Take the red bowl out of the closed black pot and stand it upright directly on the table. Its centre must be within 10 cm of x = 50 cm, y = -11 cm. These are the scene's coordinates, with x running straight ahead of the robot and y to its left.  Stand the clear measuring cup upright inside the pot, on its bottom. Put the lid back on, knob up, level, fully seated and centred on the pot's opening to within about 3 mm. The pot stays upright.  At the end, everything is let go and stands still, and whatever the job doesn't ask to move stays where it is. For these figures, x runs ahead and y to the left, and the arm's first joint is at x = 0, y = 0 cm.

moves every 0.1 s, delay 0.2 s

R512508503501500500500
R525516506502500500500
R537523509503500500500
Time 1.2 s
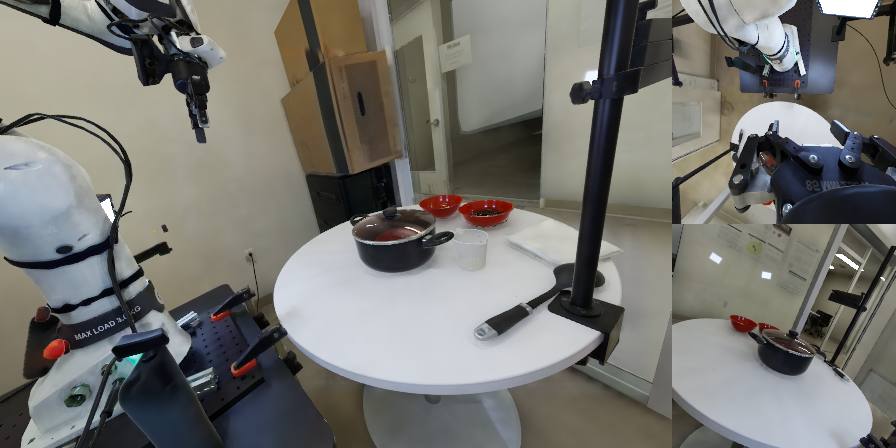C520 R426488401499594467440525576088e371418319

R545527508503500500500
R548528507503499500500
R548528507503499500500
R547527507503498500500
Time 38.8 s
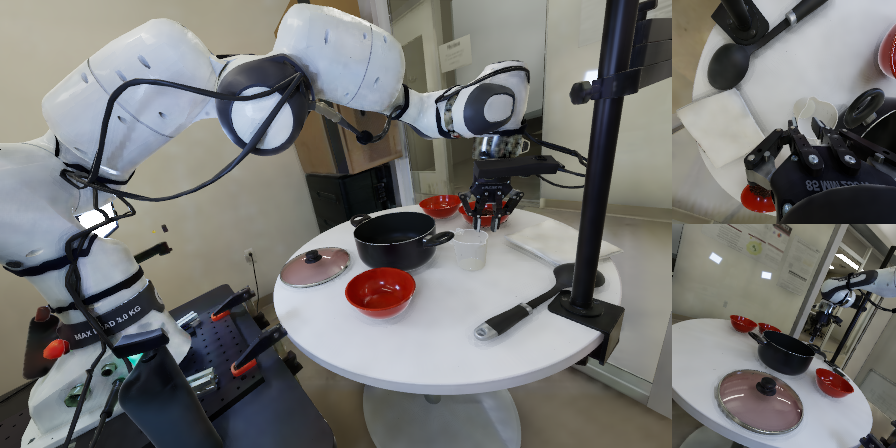C520 R578580390487599501404487523032e477485349

R506513502
R506512502
R506512501
R506511501
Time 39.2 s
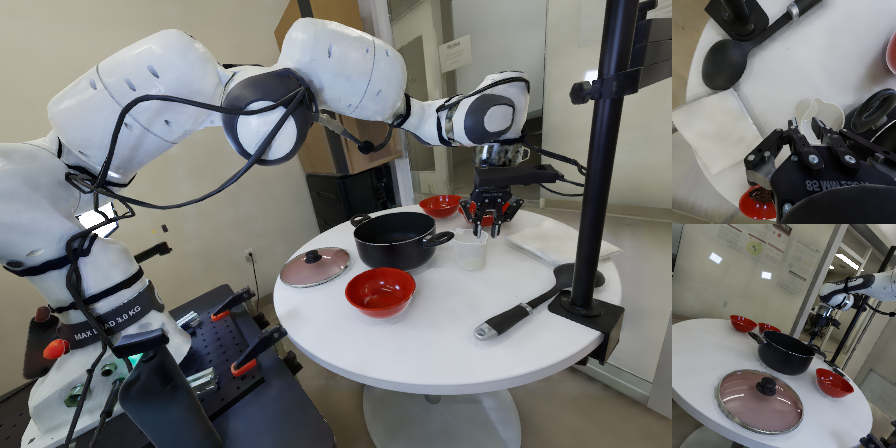C520 R578583390487599502404487523032e477489349

R506511501
R506508501
R506506501
R505503501
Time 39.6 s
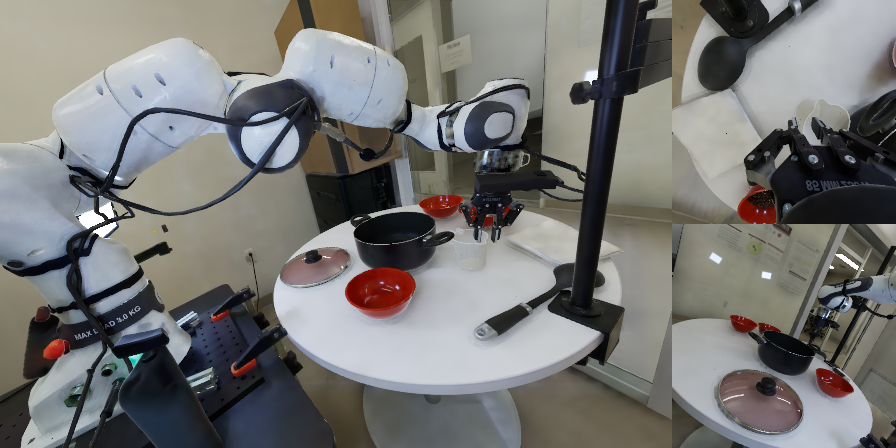C520 R579586390487599502404487523032e477491350

R505502501
R504501501
R504501500
R503502500
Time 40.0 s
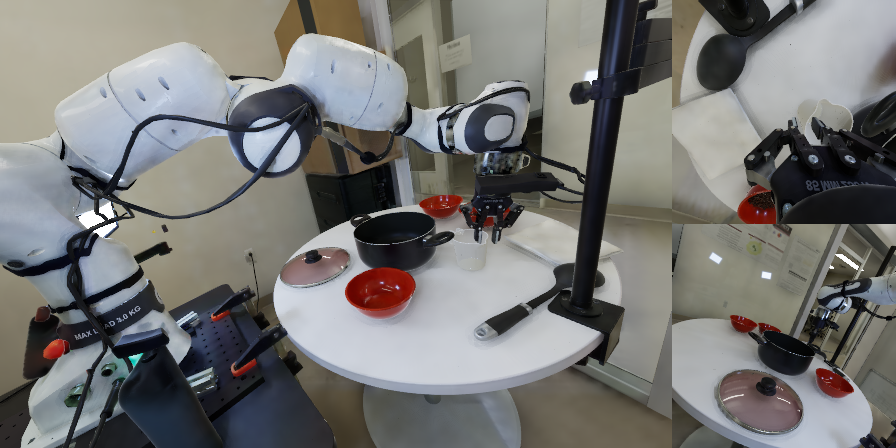C520 R579586391487599502403487523032e477492350

R502502500
hold
hold
hold
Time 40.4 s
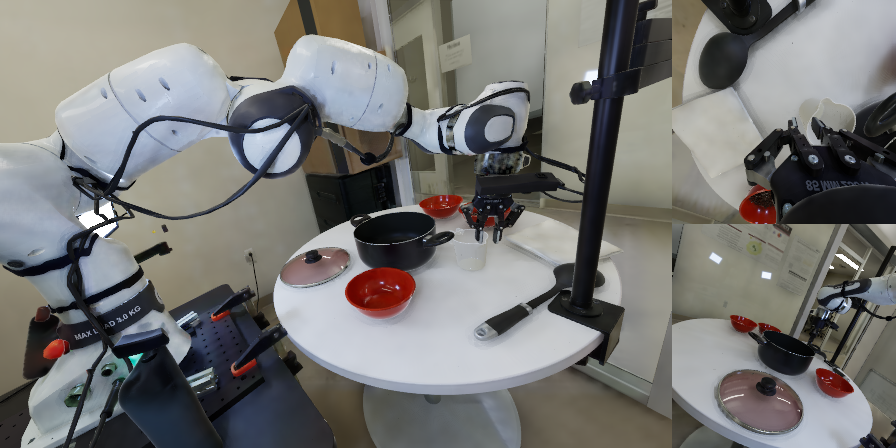C520 R580587391488599502403488523032e477492350

hold
hold
R500499499500500500468
R500499499500500500468
R500500499500500500471
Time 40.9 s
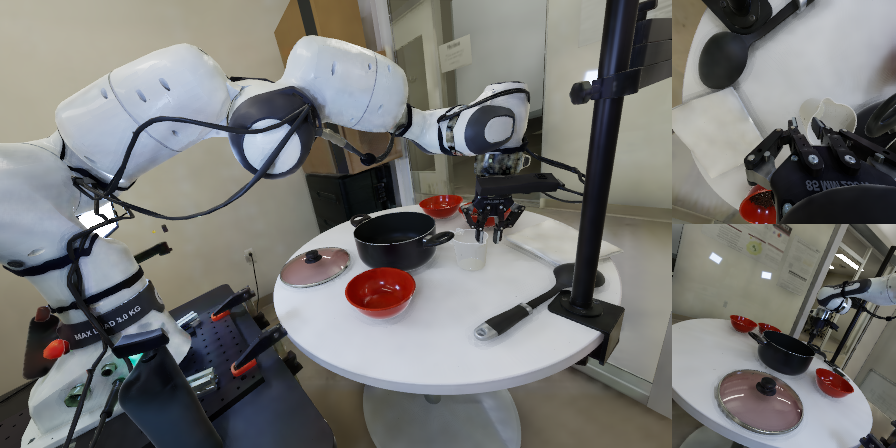C520 R580587391488599502403488523031e477493350

R500500499500500500481
R500500499500500500491
hold
hold
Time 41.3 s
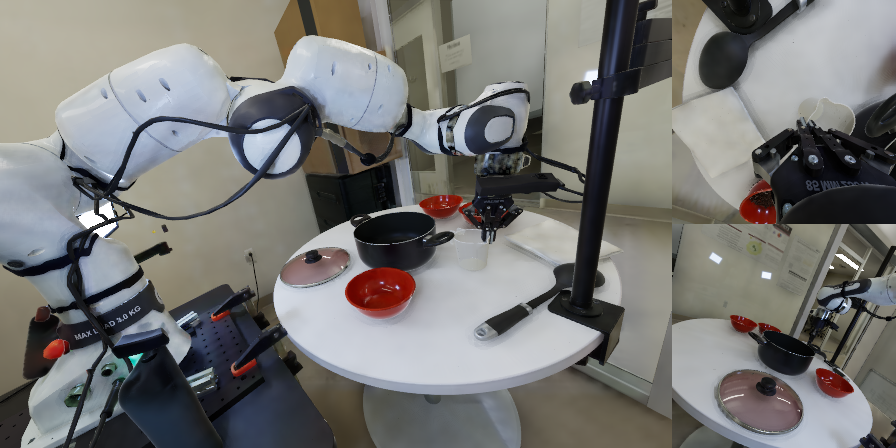C520 R580587391489599502403488523004e477493350

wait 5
R506490500
R512481499
R511459500
R508442502
